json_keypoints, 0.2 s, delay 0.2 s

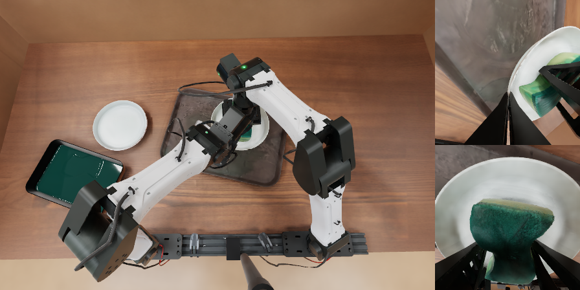R 363 -32 87, -4 3 -100, 2 -100 -3, 64. L 285 12 96, 30 -17 -94, 79 -51 35, 3. Camera 61 32 794, 31 1 -95, -2 -100 -1
{"right": {"points": [368.6, -35.4, 206.8, 362.4, 9.9, 88.2, 364.1, -73.8, 85.7]}, "left": {"points": [248.9, 32.4, 208.8, 294.0, 6.1, 100.2, 276.0, 17.7, 92.2]}}

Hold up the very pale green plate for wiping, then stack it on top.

{"right": {"points": [372.8, -33.9, 220.7, 368.5, 13.0, 102.6, 369.6, -71.2, 99.2]}, "left": {"points": [247.5, 32.7, 206.5, 289.2, 6.1, 96.7, 273.3, 16.2, 90.0]}}
